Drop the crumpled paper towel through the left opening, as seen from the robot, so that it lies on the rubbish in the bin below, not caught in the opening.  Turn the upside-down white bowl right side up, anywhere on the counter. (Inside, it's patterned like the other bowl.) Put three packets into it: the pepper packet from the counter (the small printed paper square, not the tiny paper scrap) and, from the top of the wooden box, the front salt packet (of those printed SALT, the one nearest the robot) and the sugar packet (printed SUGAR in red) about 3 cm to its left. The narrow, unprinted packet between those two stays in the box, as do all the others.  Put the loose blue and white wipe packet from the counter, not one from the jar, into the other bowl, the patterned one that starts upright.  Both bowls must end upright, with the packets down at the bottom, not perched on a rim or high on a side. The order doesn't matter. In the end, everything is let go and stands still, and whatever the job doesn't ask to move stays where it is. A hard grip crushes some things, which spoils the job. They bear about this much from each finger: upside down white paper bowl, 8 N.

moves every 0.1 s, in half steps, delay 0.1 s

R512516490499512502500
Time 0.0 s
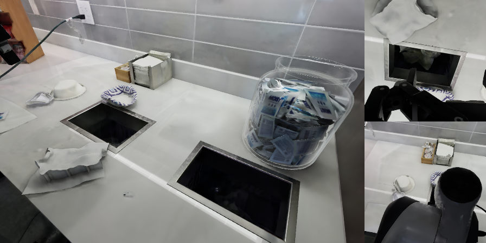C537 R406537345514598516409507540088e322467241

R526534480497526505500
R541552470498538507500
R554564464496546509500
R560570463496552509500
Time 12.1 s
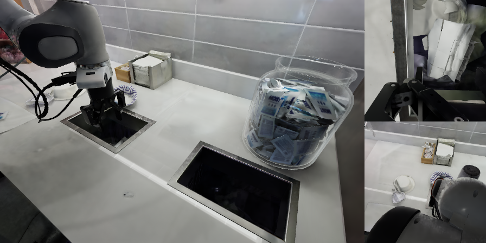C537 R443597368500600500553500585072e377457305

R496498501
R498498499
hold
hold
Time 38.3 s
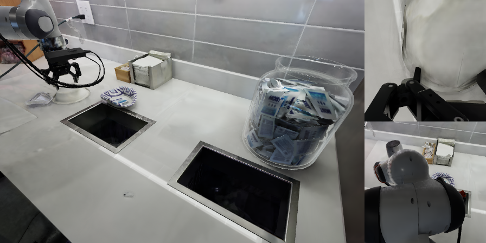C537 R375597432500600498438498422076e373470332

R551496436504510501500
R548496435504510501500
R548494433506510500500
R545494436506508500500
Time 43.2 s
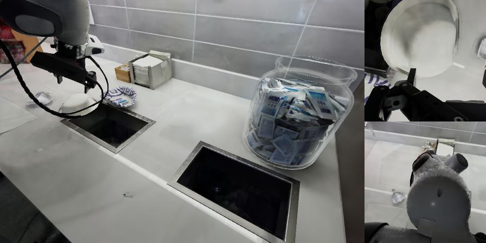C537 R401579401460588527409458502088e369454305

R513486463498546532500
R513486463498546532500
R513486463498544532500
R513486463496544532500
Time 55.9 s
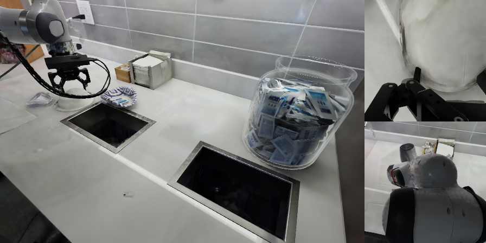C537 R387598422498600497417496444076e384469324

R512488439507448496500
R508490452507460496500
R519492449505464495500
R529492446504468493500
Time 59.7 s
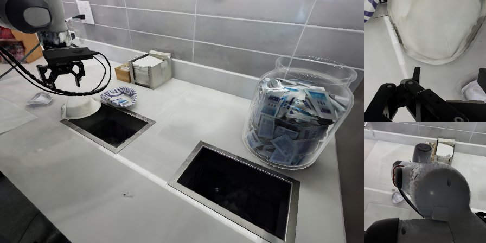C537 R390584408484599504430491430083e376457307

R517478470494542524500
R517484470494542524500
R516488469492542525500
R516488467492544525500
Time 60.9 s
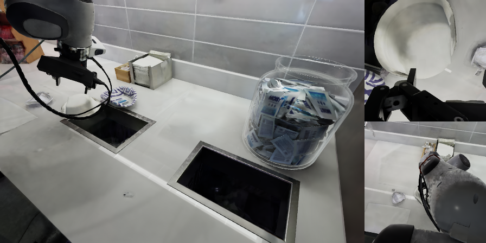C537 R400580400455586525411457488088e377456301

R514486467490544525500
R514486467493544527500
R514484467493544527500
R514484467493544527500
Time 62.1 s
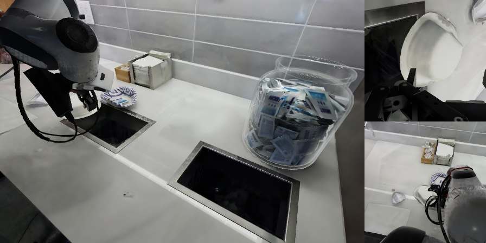C537 R410582389454569555444429542088e376454297

R501538498498524517500
R502532501498520515500
R503526503499516513500
R503524503499514513500
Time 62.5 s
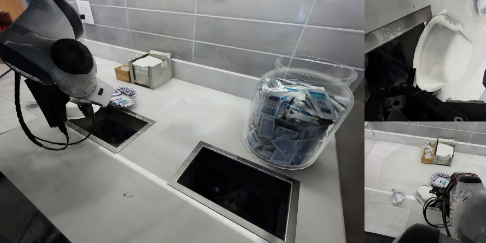C537 R411587388456567560454426549088e380456296

R501522504499512511500
R501522504499512511500
R501524504499512511500
R499520504501510510500
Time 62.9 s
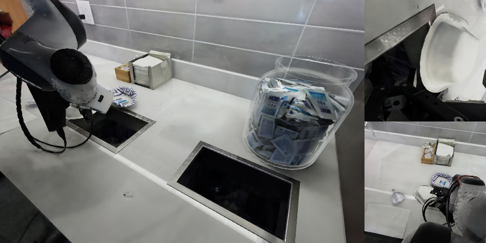C537 R412590388458566562460425552088e383457296

R499514504500506508500
R497510505500502506500
R497506505
R497502505
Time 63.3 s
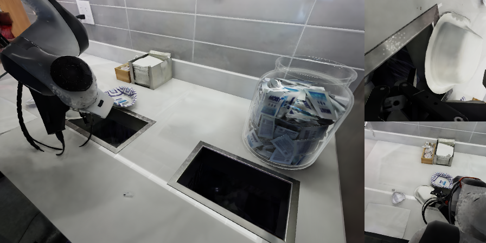C537 R412592387458565564463424553088e385458295

R500502506
R500502506
R500502506
R500500506
R499500504
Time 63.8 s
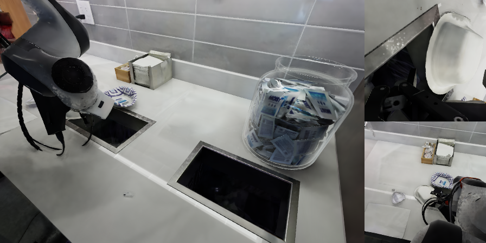C537 R412592388457564564464423553088e386458295

hold
hold
hold
hold
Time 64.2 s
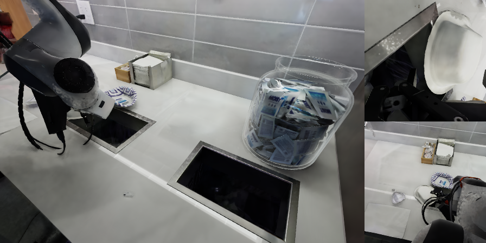C537 R412592388457564564465423553088e387459296

hold
hold
hold
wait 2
R491508505
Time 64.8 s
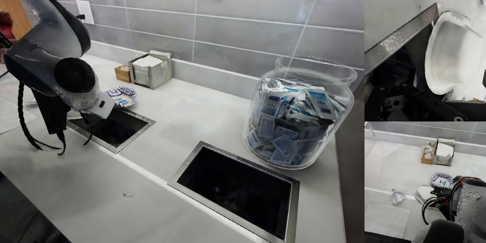C537 R412592388457564564464423553088e387459296

R482518511500502500500
R476524517
R474528520
R480524518
R483518519501506498500
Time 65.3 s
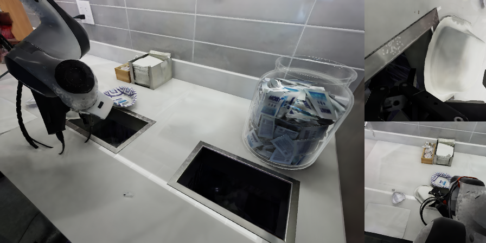C537 R409594390456564562465423554088e388460297

R486512518503506497500
R487508520503504497500
R490506515503504495500
R490506515503504495500
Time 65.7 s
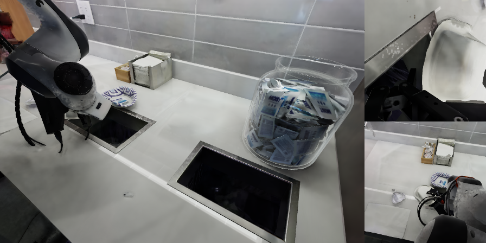C537 R407596392456564562466423554088e389460298

R488504518503504495500
R486504518503504495500
R488504516503502495500
R492504510503502495500
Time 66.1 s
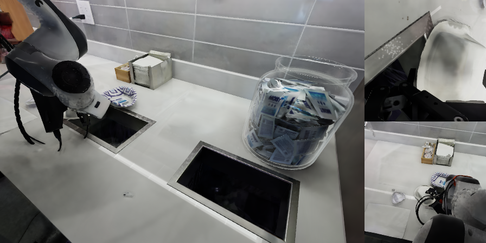C537 R405596393456564562466424554088e389460298

R496504507503504497500
R500504506503504497500
R500504506503504497500
R499504504503504495500
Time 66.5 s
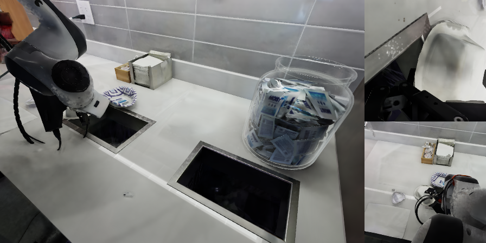C537 R405596394456564562465424554088e389460299

R499504504
hold
hold
hold
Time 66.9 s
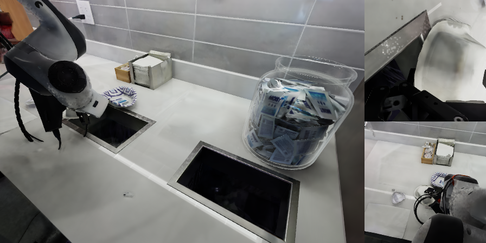C537 R405596395458564564465424554088e389461299

hold
hold
hold
hold
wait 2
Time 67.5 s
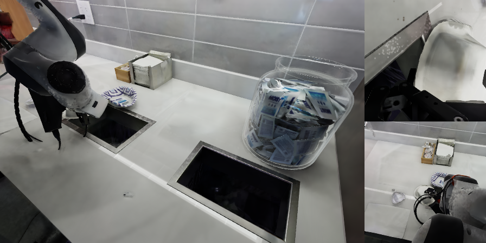C537 R405597395458565564465424554088e389461299

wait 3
R498480499
R497462497
R494438502498500499500
R491418505493500498500
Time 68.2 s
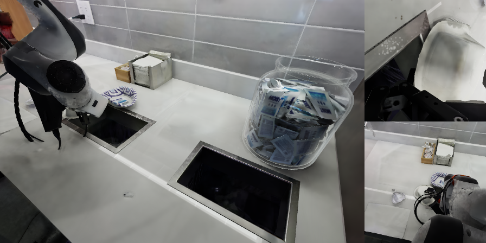C537 R405595395458564564464423553088e388460298

R484406509488500495500
R476402511486500494500
R469406515476500488500
R465414518469500484500
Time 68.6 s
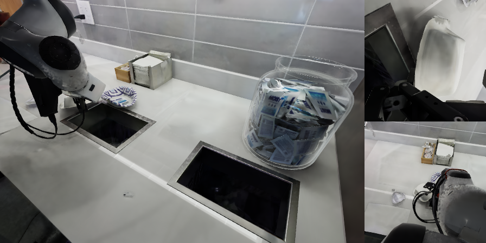C537 R404584399460566564463425555088e376455299

R462426519463498479493
R464432520463498479493
R478450512472500483495
R491468505482502488500
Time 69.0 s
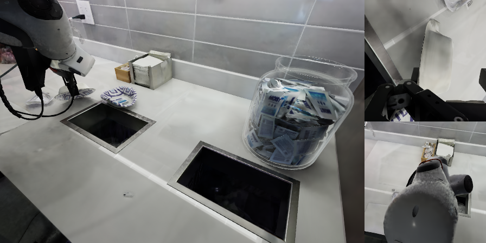C537 R399574403465577553457436564081e359452300

R501482498490502494500
R505492495493502498500
R504498493494502500500
R504498493494502500500
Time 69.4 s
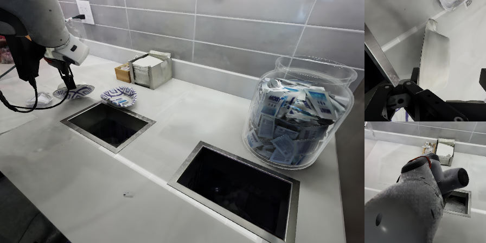C537 R398572404468580550455440566081e353451301

R503496495
R501494498
R498494501
R497494503
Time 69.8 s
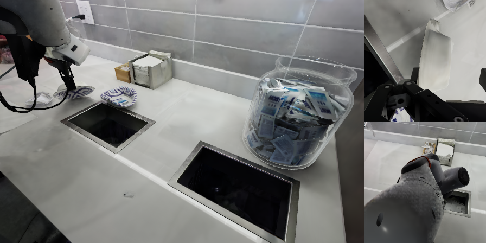C537 R399572403469582549455442568081e353451300

R497494503
R499496502
hold
hold
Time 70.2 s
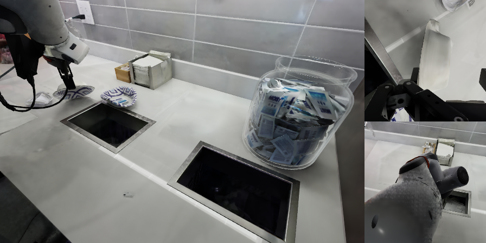C537 R398571403469582548455443568081e352451300

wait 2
R490486515
R479472529
R466464549488498495500
R456462560478500487500
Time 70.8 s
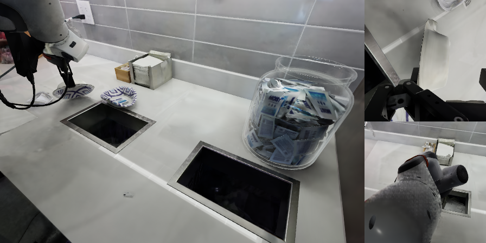C537 R397569405469582548455443569081e351451300

R451470570469500479487
R452480573466502474487
R458492574465502470477
R464498572468502476488
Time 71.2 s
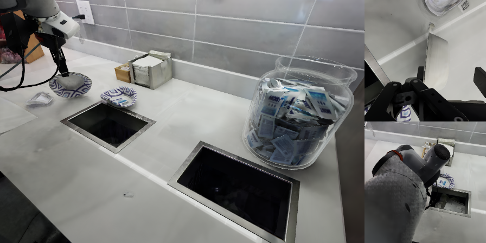C537 R390565412478592531449462577068e350452301

R478500564480502487489
R484504562481502493494
R484510556478502494500
R469524560471502493495
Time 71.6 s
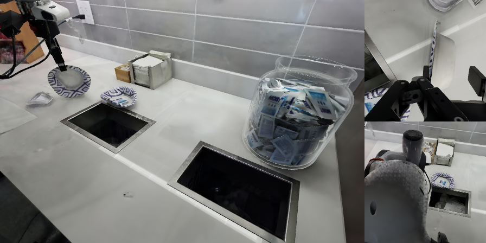C537 R388565418496599515445485582054e360453304

R457534568469500492500
R446544581474500497500
R440552589480500501500
R450546574487500506500
